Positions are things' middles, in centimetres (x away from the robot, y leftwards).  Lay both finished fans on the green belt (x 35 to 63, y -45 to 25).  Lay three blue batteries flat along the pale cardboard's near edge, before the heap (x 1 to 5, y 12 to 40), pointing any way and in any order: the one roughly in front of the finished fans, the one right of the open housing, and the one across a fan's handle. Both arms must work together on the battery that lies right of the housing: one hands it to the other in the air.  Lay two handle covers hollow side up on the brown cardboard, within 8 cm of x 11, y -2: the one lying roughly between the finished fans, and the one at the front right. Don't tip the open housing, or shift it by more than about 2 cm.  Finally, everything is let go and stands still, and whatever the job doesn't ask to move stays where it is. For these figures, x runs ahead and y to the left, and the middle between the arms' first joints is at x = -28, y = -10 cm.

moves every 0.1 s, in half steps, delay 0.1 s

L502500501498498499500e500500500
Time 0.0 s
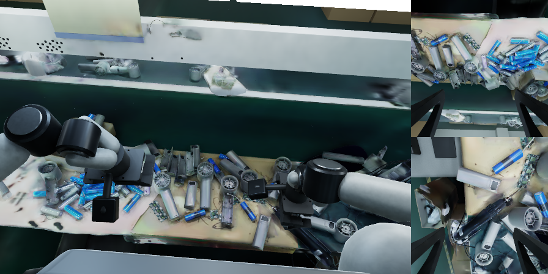C547 R557655330502600502510498600087e605568271 L461626334503596527400502505089e397591266

L506502502495494493500e499500502
L510506503492490485500e499502502
L516506509488484477500e499502502
L521500515488476471500e497502503
L524500521484472466500e496504505
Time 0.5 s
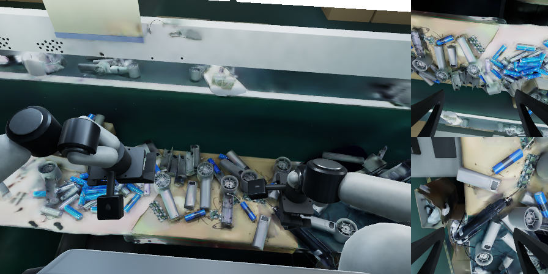C547 R557655330502600502510498600087e605568271 L463628335510597522401511497089e397592266

L525498526483468462500e496504505
L527496533481464458500e496506505
L525492545481458455500e496508507
L523492551479454454500e496510507
L519488558480452452500e498510506
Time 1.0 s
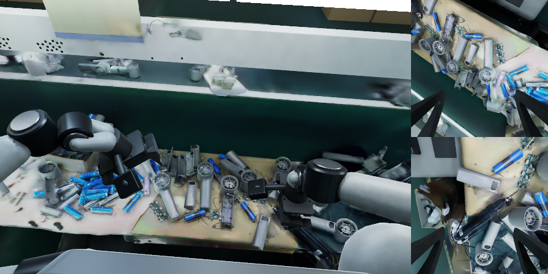C547 R557655330502600502510498600087e605568271 L469630343538592512417540461089e396593267

L517490561482450453500e499510507
L510500563479448456500e499512507
L504508564478446458500e501514508
L498512564478446461500e501512511
L494520560477448465500e502510513
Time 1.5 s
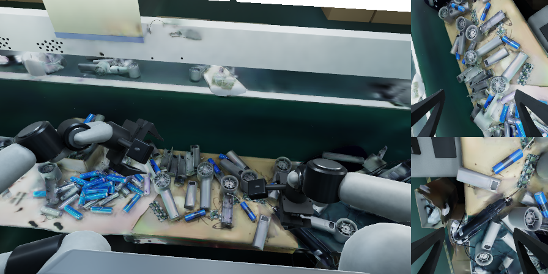C547 R557655330502600502510498600087e605568271 L472632357563575519462552424089e396596269

L492532553475448471500e504512514
L494538545475450477500e504512514
L494542535474456481500e506510515
L496548523474460484500e506508515
L497550516476462491500e507508514
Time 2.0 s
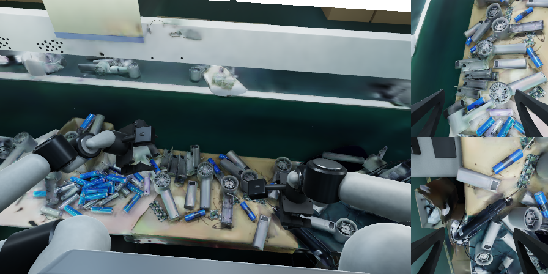C547 R557655330502600502510498600087e605568271 L470644368568567531508535407089e397599272

L500550506477466493500e507508514
L503548497477472496500e505506512
L502542491480478499500e505504512
L502538488483482501500e505502510
L502532488486486501500e504502508
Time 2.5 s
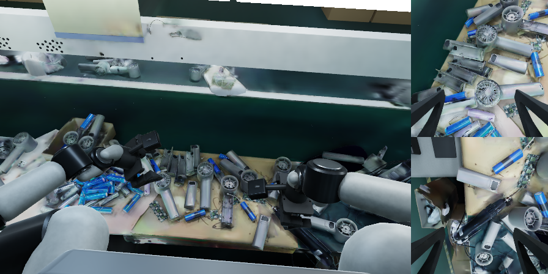C547 R557655330502600502510498600087e605568271 L471657367562571534532516407089e398601275

L502524491489490501500e503502505
L500512497494492500500e502500504
Le502500501
hold
hold
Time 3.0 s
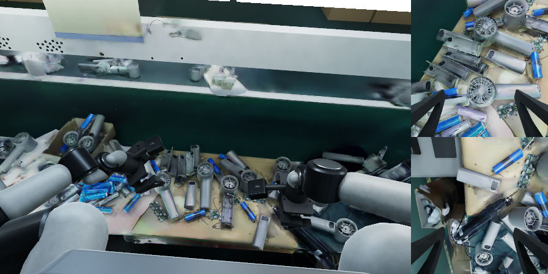C547 R557655330502600502510498600087e605568271 L471661365559573533538511408089e399601276

hold
hold
hold
hold
R479504522502498510488
R457506542503496518488
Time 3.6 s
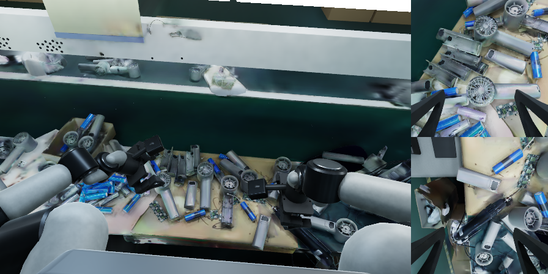C547 R556655330501600502510498600085e605569271 L471661365559573533538511408089e399601276

R463506537503498515493
R460512529500498516500
R452512541503496521500e490516531
R444510557505496525500e487522537
R462506533503496515500
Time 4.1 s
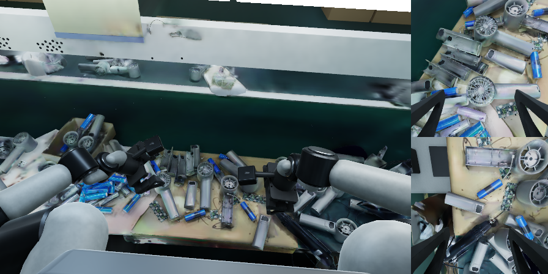C547 R546657340485599503508498600075e604574277 L471661365559573533538511408089e399601276

R461500540504496517500
R451506545503496521500
R445510556503496524500
R456510531501496517500
R457510532503498518500
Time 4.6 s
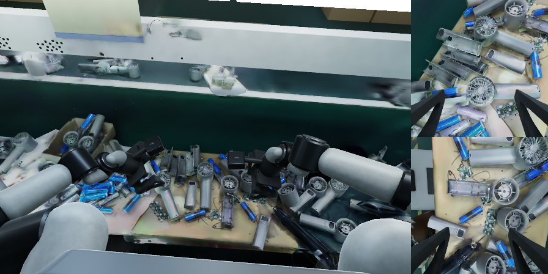C547 R536658351470595506505495600075e602581283 L471661365559573533538511408089e399601276

R450508544503498524500
R445510556504496527500
R456508531501496517500
R456508531501496517500
R450508544503496521500
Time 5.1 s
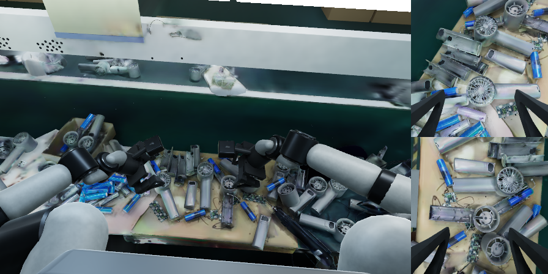C547 R525659361455589508504492600075e598590289 L471661365559573533538511408089e399601276

R445508550502496525500
R457508529500496518500
R464506524501498514500
R468504525500498513500
R471504525500498513500
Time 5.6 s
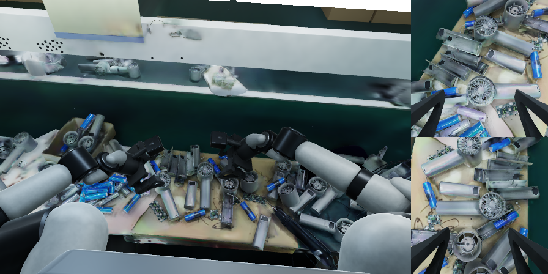C547 R516660371442581509503491600075e593598293 L471661365559573533538511408089e399601276

R475504521501498511500
R480504514501498508500
R484504513500498506500
R488502511502498504500
R489502509502498504500
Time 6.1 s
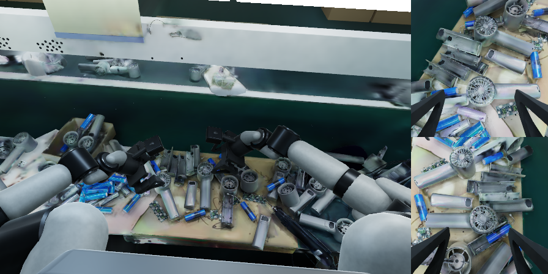C547 R511661375436576509502491600075e589602296 L471661365559573533538511408089e399601276

R491502508
R492504509499498504500
R492500509500498506500
R494502508
R496504502
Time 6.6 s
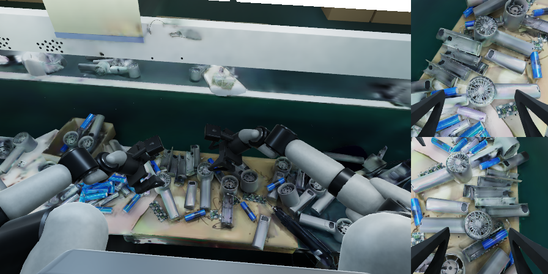C547 R509661377434574508502490600075e587604297 L471661365559573533538511408089e399601276

hold
hold
hold
R492518504 L503518505500500500486
R483536504 L509536511500500500486
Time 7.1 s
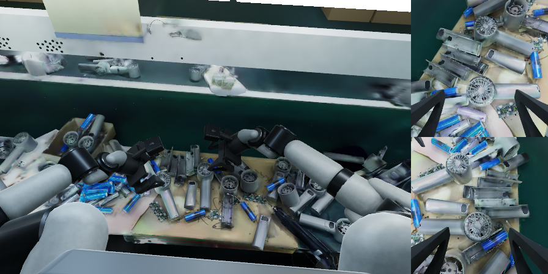C547 R508662378433574509502490599075e586605298 L471661365559573533539511408086e399602276

R484530500 L508530509499500502492
R487526497 L507524504
R492528501 L504522508
R493532499 L502524507
R493528496 L507522501e506506505
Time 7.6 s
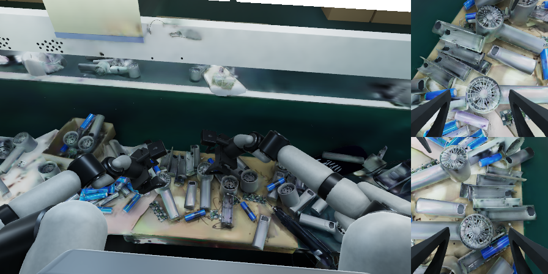C547 R506668378433574508501490600075e583608298 L472669367558574534540510409074e402608277

R494522498 L506516502e503502505
R493518499 L500512506
R494516498 L501508508
R496516499 L501506508
R496516499 L502508507
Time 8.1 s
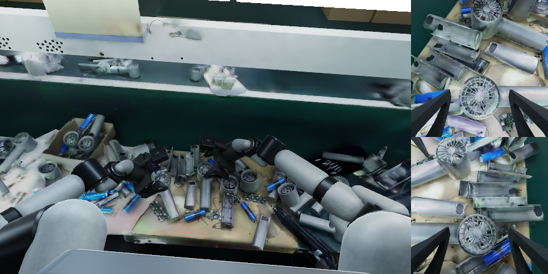C547 R505673378433574508501490600075e581610299 L473673367559574532539509408074e403610278

R496514499 L502508504
R496510499 L503506503
R496506499 L503502503
R497506497 L502502501
R498504499
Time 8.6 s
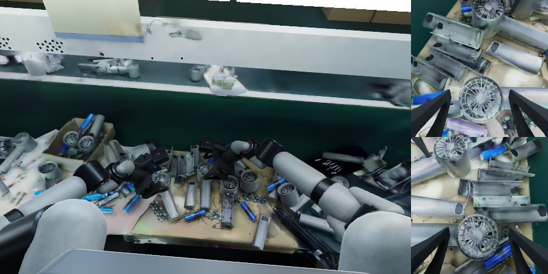C547 R505675378433574508501491600075e581611299 L473675367559574533540509409074e404611278

R498504499
hold
hold
hold
hold
hold
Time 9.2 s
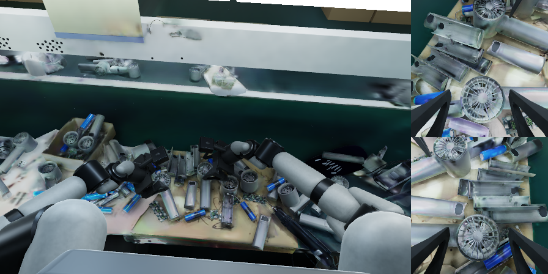C547 R505675378433574508501490600075e580612299 L473675368559574533539510409074e404611278

hold
hold
R500500500500500500460 L501500498500500500460
R500500500500500500460 L501500498500500500460
R500500500500500500460 L500500500500500500460
R500500500500500500460 L500500500500500500460
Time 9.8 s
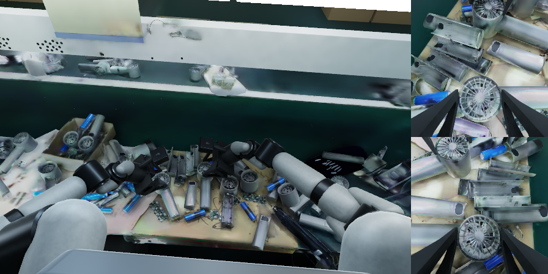C547 R505675378433574508501490600054e580612299 L473675368559574533539510409054e404612278

R500500500500500500460 L502500501500500500460
R500500500500500500460 L500500500500500500460
R504478501 L500484500
R507458504500504500490 L500468500
R528434516500516500490 L499444504500496500490
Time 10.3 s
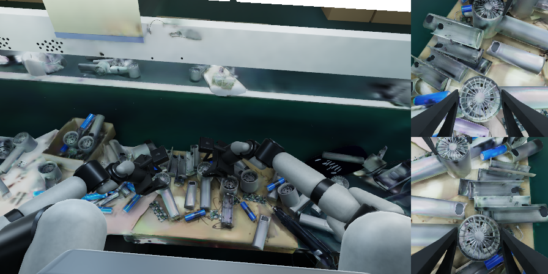C547 R505674378433574508502491600054e581611298 L473675367559574533539510408054e404611278

R551418533503528500490 L497418516503494500490
R570422544503536500490 L496408533503488500490
R579434546501540498490 L494410542502484501490
R571450537500536500490 L493420552502480501490e504474532
R559454532500532500490 L499428557504478498490e512486536
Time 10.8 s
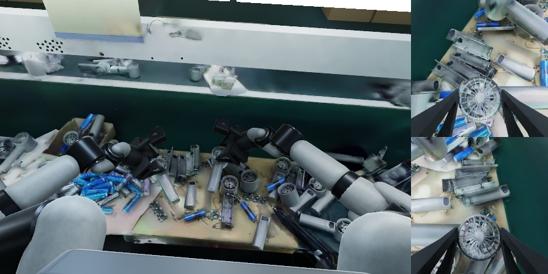C547 R518660385437574524527491596054e588605296 L472657372555575537546509412054e402604281

R546460526501526498490 L500444550504480498490
R546466526501526498490 L496454551500478500490
R551462530502528501490 L496454557498476499490
R548468527502526501490 L500452555504480498490
R552478525500528500490 L501460558504478498490
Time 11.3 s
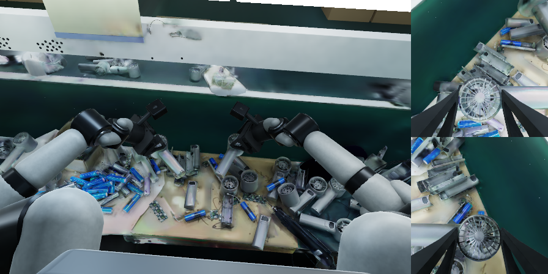C547 R531653392445574540550490586054e592603294 L471646385548575547561510422054e407605289

R556480529500532500490 L497470563501472498490
R542482525500524500490 L498476548501478498490
R543492523499524502490 L507486548501480498490
R552500528499530502490 L499500560498474499490
R547498524500524500490 L500498550500480497490
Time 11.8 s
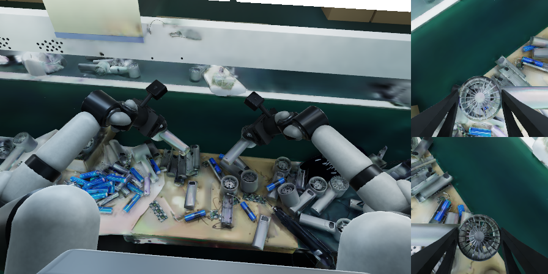C547 R542649399456574551568490573054e592603294 L470641398537574556576510436054e415609298

R543508520499524502490 L501502548503482500490
R549512526500530503490 L495516559502476501490
R546510523499526502490 L496518549502478501490
R541518519499524502490 L502524541500482500490
R542520525500526503490 L500532550503478500490
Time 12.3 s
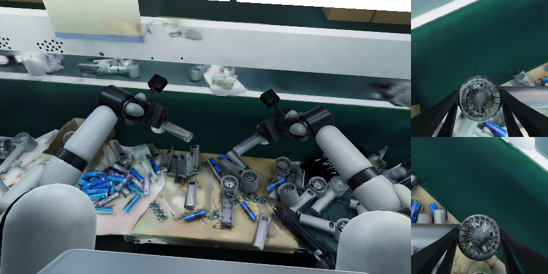C547 R555653405469574560582489556054e590607294 L468646410527574562587509451054e426613306

R543522523499526502490 L496532551502478501490
R544528522499526502490 L504536545501482498490
R545528527499528502490 L499536551503480500490
R545524525499524502490 L501532545503484500490
R542526525502524501490 L500540534503486500490
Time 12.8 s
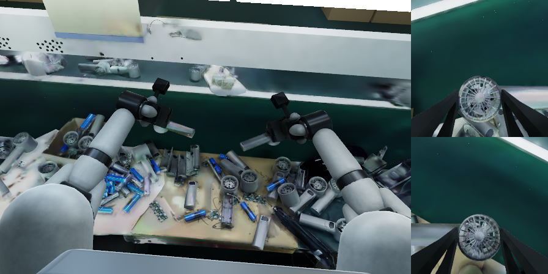C547 R566661411483574565593490535054e584612297 L468658421516575564593509466054e438616311

R545526530503526500490 L497542534503488500490
R544528529502526501490 L501542530503488500490
R527530520500518503490 L503536518503492500490
R514520517503510503490 L502526510
R510512516504508501490 L499518510
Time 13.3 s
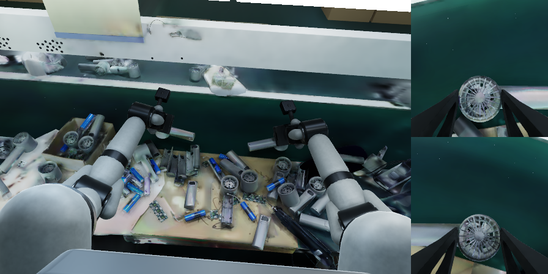C547 R576672415495575566598491517054e577615301 L467670426511574566596510474054e447616315

R511506515504506501490 L498518506
R510502513503506500490 L496514505
R508500512 L500508506
R507494514 L500506506
R508494512504504501490 L500502506
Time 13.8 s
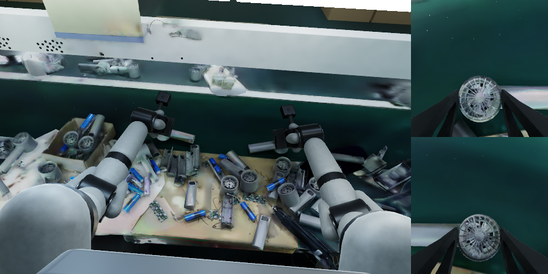C547 R578677416499575566599490513054e574615303 L467674427510574567596511474054e449616315

R509496508 L499500507
R508502506 L499500507
R508504506500504500490 L502500507
R509504502 L500498506
R506498502 L499496504
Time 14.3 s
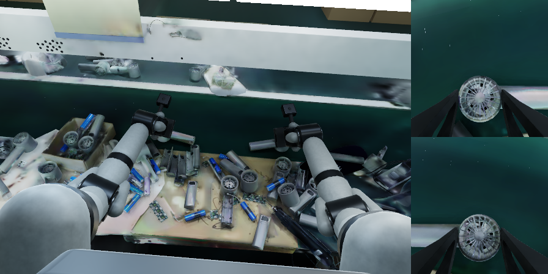C547 R579677418500574567599490511054e572614305 L467676428510574567596511474054e450616316

R506494502 L500496503
R504496501 L500496503
R504496501 L499496504
R504494501 L500496503
R504494501 L499496502
R502496501
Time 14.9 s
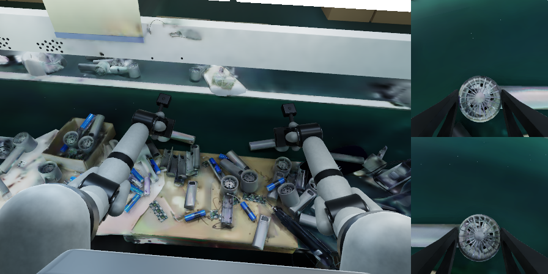C547 R579676418500574567599490510054e572614305 L467676428510574567596510475054e450616316

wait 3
R500500500500500500521 L498502499498498499520
R500500500500500500521 L500500500498498499520
R500500500500500500519 L500500500500498500519
R500500500500500500505
hold
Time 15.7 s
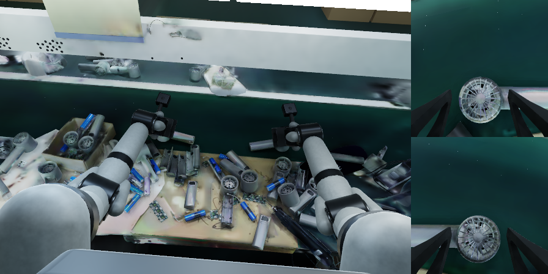C547 R579676418500574567599490510071e572614305 L467676428510573567596510475072e450616316

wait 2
R500478497500496500500 L500484497
R500458494500494497500 L500466497499502502500
R500452482499482492500 L507446485500512506500
R498460472499472486500 L503440471499518510500
R501476464497466482500 L506460458498524514500
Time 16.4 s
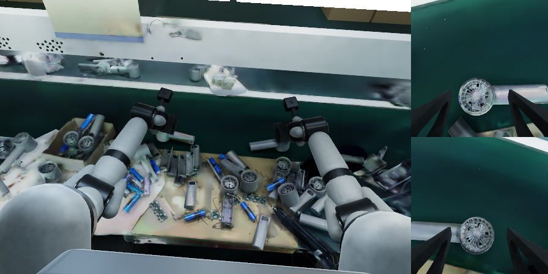C547 R579667417498573569597486518071e578613302 L469668426512574567595511470072e446616315

R505498457494466482500 L504490451496528517500
R501504459494466482500 L510512445494530516500
R501498467498464480500 L507514448494530516500
R499494470498464480500 L509512452496530515500
R499492470498464480500 L509508455497530516500
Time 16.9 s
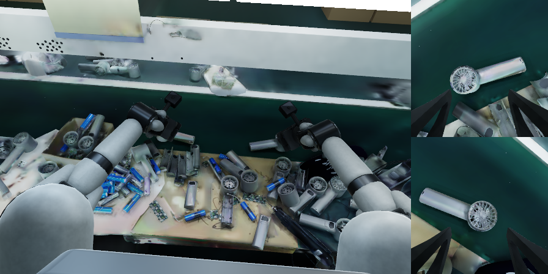C547 R578666408489576564585474546071e589608294 L473665415518577561582522448072e434614310

R499486476500464482500 L504500461499530517500
R498484477500462482500 L506498465499530517500
R499490476500462482500 L507498467499530517500
R498492475499462483500 L510498467500532516500
R498492475497464482500 L510498467500532516500
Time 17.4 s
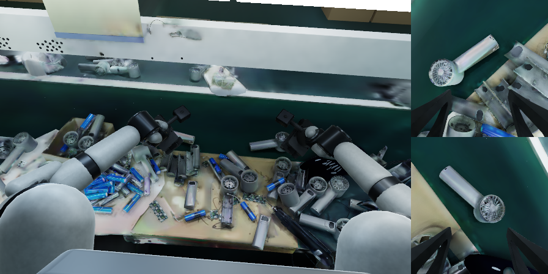C547 R577665402481579559561463570071e596601289 L477667404522582553562530428072e426608307

R497490476498464480500 L507498467499532517500
R494490476500462482500 L509498468499532517500
R497492476497462482500 L510496469500532516500
R498494475497464482500 L507496470500530516500
R498494477498464480500 L509498468500530516500
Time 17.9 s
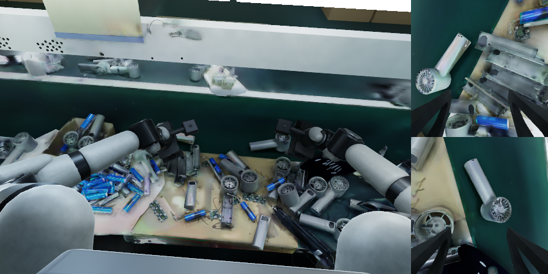C547 R576663396476583551530457585071e600594287 L480669395524586545536536414072e422600307

R498496475498464480500 L509498468500532516500
R495496475497464482500 L511498468499532517500
R497494476497464482500 L509498468499532517500
R499494476497462482500 L513498469498532514500
R499496476497464482500 L510498469497532516500
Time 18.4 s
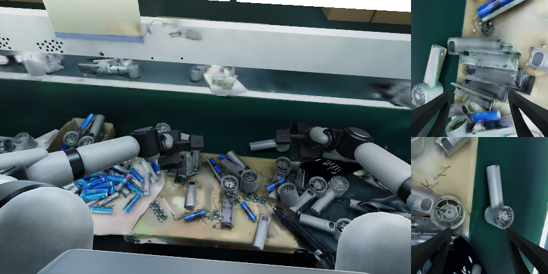C547 R574661391474587543495455589071e601590285 L484670386523590538507537407072e420593306

R503498474497466482500 L509500468499532517500
R505500473496464481500 L511498468499532517500
R503498474497464479500 L511498465497532516500
R505498475498466480500 L510498467497532516500
R502498473497464482500 L510498467499532517500
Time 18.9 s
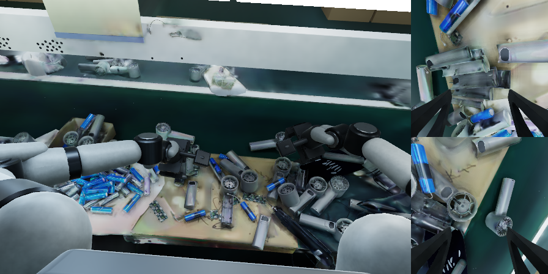C547 R574660386476591534461459582071e602586285 L487671377519594530477534409072e420587307

R505498473496464481500 L511500465499532517500
R505498473496466481500 L514500465497532516500
R502496473498466480500 L514500465497532516500
R502498473498464480500 L515500463500532516500
R503496471496464481500 L518500460498534514500
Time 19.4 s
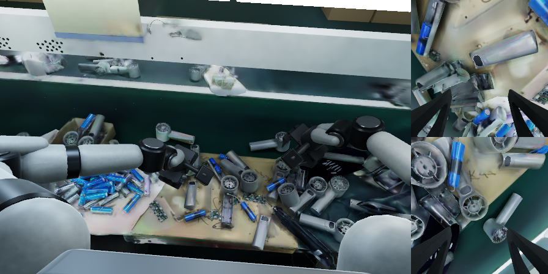C547 R574658380481594527432468566071e602584285 L489672368512596524450527418072e421582307

R499494473496464481500 L516502459497534516500
R500494472498464480500 L514500462499532517500
R496496471498464480500 L519502459499532517500
R493496468497462482500 L520502457497534516500
R495492469497462482500 L519502456497534516500
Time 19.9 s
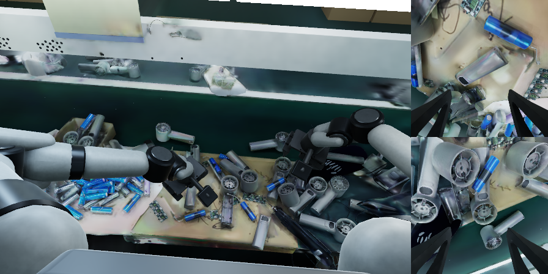C547 R574657373490597520411482542071e601581285 L493673358505598519427517434072e424579308

R496492471499466483500 L516500459497530516500
R495492472499470486500 L515500463498526514500
R498494475499476489500 L513500472498522512500
R500496479499482492500 L508500475499518510500
R499498483498488493500 L507500480499514507500
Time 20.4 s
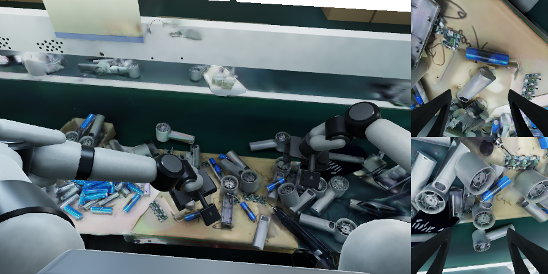C547 R573655367497598518402493519071e602578285 L497674349499599517413507451072e427577310

R500500487497490495500 L505500481499512507500
R499498489500490494500 L503500487500510506500
R501500490500492494500 L503500487500510506500
R498500490498492496500 L502500488499508504500
R502502488498492496500 L505500488499508504500
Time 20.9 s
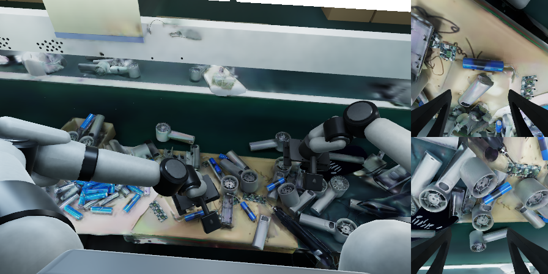C547 R573655365499598518401497512071e602578284 L498674345496599517409504458072e428576311

R499500489498492496500 L503500487500510506500
R496500492498494499500 L501500490499508504500
R500502494 L500500494
R501500496
R501500496
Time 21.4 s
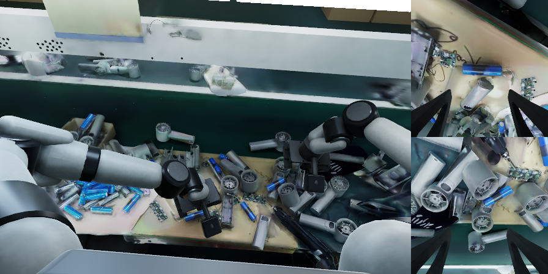C547 R573655364500598517400499508071e602577284 L499675343495599516408502462072e429576311

R501502496
hold
hold
hold
hold
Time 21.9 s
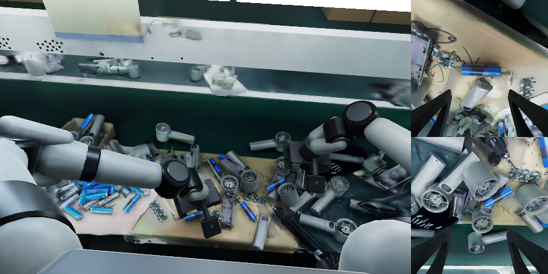C547 R573655364500599517400499508071e602577284 L499675343495599516407501462072e429576311

hold
L499516502502504501500
L498534499502506501500
L503528497
L501530493
L507528498500504497500
L503530500
